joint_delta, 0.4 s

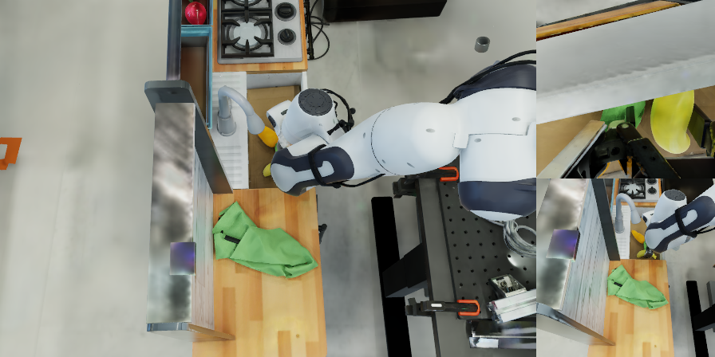R joints -6 87 -15 -72 57 159 -48, 610 -235 -74, 16 2 -99, 17 98 5, 46. Camera 643 230 1148, 0 -33 -94, -100 -1 0

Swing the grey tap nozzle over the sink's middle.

R503493501491502508497499
